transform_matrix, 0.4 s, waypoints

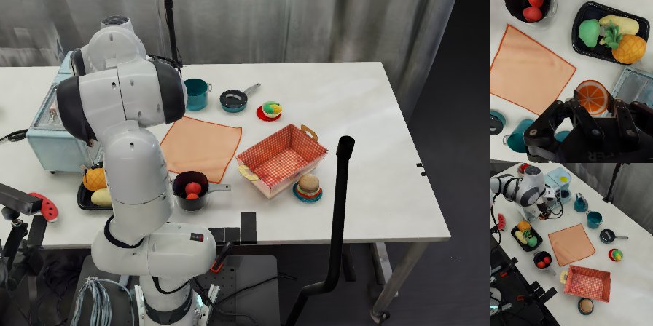R 548 153 230, 0 5 -100, -24 97 5, 47. Camera -450 -179 1157, 65 -1 -76, -2 -100 0
matrix: -0.972 -0.235 0.002 0.548 -0.235 0.971 0.047 0.153 -0.013 0.045 -0.999 0.230; gripper: 0.047

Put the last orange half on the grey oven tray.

matrix: -0.999 -0.037 0.010 0.566 -0.037 0.999 0.031 0.306 -0.011 0.030 -0.999 0.250; gripper: 0.007
